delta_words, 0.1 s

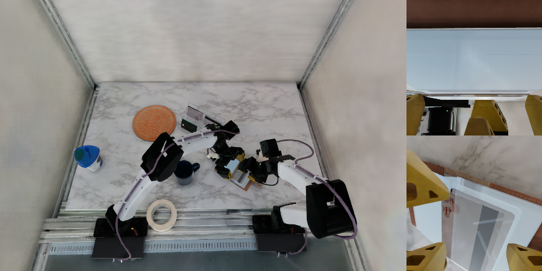R 203 938 376, -45 87 19, 79 49 -36, 50. L 166 940 394, 53 76 -37, 57 -1 82, 84. Camera 970, 2 86 51, 100 -2 0

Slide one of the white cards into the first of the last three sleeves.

R right 3 up 6 near 2 tipaway 2 ccw 2 tipleft 4 open 1 L right 2 up 1 cw 1 close 5
